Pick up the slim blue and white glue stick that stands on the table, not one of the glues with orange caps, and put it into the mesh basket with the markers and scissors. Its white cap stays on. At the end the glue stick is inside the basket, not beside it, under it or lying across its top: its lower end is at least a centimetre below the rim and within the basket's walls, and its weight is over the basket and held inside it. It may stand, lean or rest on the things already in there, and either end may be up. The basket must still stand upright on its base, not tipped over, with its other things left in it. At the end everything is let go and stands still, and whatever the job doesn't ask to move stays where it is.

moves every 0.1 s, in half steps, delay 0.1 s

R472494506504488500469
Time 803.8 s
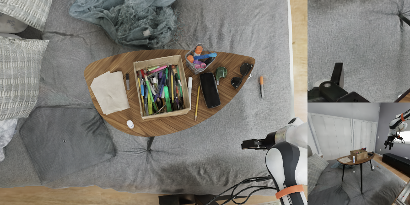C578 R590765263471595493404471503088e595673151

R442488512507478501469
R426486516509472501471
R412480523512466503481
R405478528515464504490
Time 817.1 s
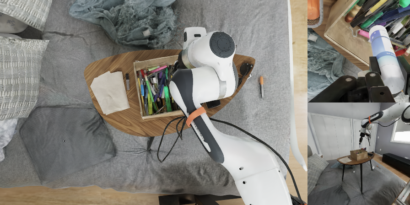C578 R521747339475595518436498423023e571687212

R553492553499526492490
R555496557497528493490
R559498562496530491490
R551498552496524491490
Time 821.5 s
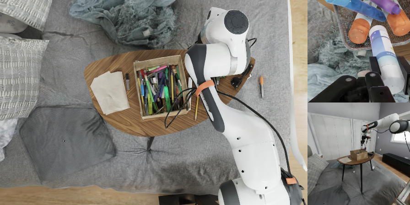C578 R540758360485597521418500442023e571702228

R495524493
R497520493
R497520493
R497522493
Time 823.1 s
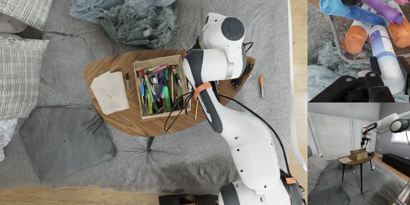C578 R540764359485596522419501442023e571700226

hold
hold
hold
hold
R499500503501500502540
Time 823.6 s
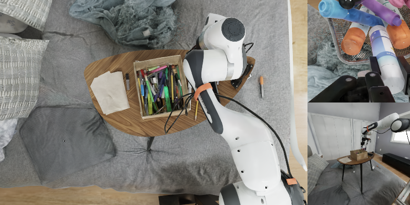C578 R540764359485596522419501442023e571700226

R499498503501500502540
R499496503501500502540
R499496503501500502540
R500476500501500502540
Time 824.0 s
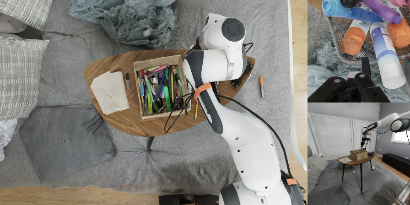C578 R540764359485596522419501442044e571700226

R500458500501500502540
R504428494500500500531
R508404488498500501523
R518390477496500500514
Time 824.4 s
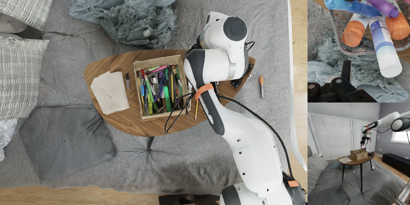C578 R540757358484596523419501441082e572698224

R526384469497502499506
R523420477
R516456487
R510488493
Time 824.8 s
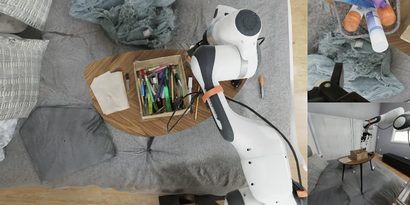C578 R542741355483596524419500441088e574695222

R509506501496502495500
R507510501496502495500
R508508503
R507506506
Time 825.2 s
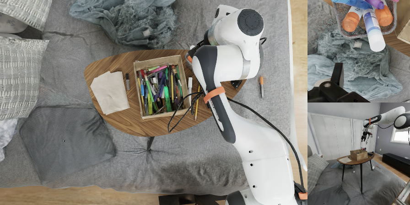C578 R542742354483596522419499441088e574695221

R508502508
R506498508
R505498507
R502498506
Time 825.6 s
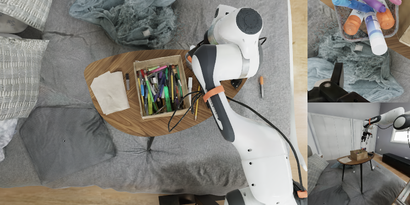C578 R543742354484596522419500441088e574696222

hold
hold
hold
hold
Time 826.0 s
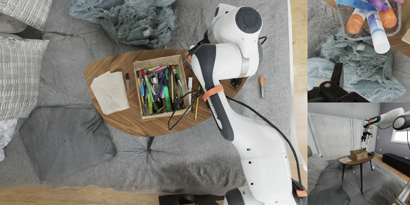C578 R543742355485596522419501442088e573696223

hold
hold
hold
hold
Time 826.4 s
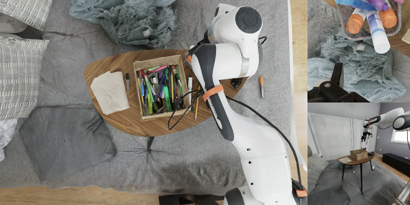C578 R543742355485596522419501442088e573696223

hold
hold
hold
hold
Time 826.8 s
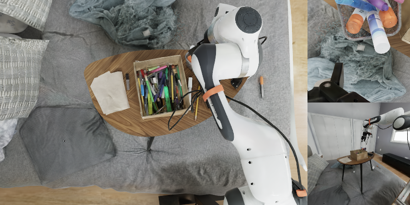C578 R543742355485596522419501442088e573696223

hold
hold
hold
hold
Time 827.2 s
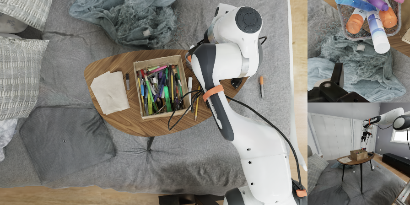C578 R543742355485596522419501442088e573696223

done
